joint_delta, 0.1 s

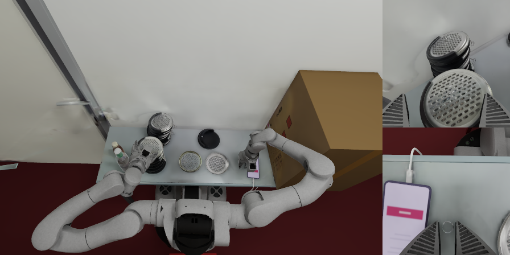R joints 50 -69 -154 -116 -28 47 50, 369 -310 22, 0 0 -100, -4 100 0, 24. L joints 160 68 -94 -167 -124 54 56, 368 264 221, 78 1 -62, -30 -87 -38, 119. Camera -152 25 1295, 53 0 -85, 4 -100 3

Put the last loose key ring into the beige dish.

R494501502501497494495501
